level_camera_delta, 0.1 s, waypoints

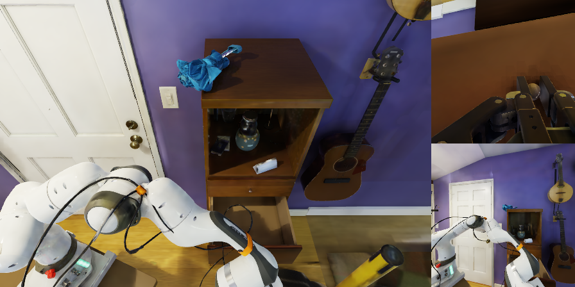R 153 997 315, 18 71 68, -97 -1 26, 16. Camera 401, 0 72 69, 100 0 0

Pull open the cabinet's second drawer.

R502499462500499499484
